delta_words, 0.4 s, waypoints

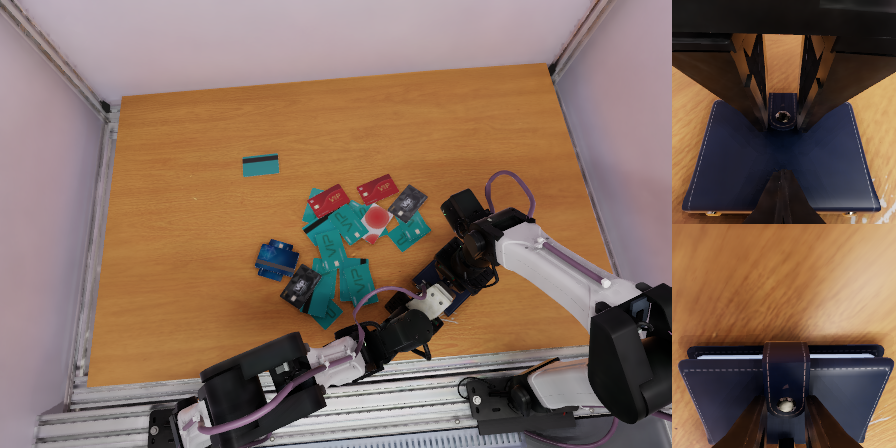R 220 833 183, -11 99 -10, 67 0 -74, 20. L 184 837 150, 64 50 58, 67 -1 -74, 0. Camera 864, -2 94 34, 100 2 0

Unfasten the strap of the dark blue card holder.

R right 2 up 1 away 2 tipnear 11 tipleft 12 close 11 L left 6 down 10 near 4 tipnear 1 tipleft 2
